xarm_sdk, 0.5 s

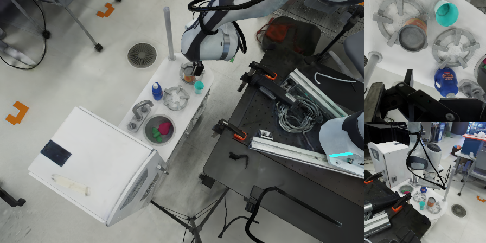R 587 -57 210, 18 16 -97, -54 84 3, 87. Camera 355 393 1060, 15 -24 -96, -84 -53 0
arm.set_servo_cartesian([587.0, -57.2, 210.5, 178.0, 13.7, -147.6])
arm.set_gripper_position(850)

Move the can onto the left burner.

arm.set_servo_cartesian([609.0, -76.8, 147.5, 178.4, 9.6, -150.3])
